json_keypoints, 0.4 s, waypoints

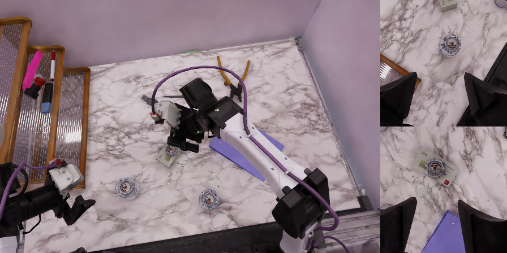R 354 -12 151, 9 57 -82, 99 -17 0, 66. L 199 262 208, 45 -62 -65, -81 -59 0, 77. Camera 74 -24 891, 39 -1 -92, -6 -100 -1
{"right": {"points": [342.6, -80.0, 249.1, 311.5, -4.7, 151.1, 396.4, -19.1, 150.8]}, "left": {"points": [145.7, 335.5, 285.8, 160.0, 232.8, 208.2, 238.8, 290.2, 207.9]}}

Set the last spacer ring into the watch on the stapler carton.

{"done": true}
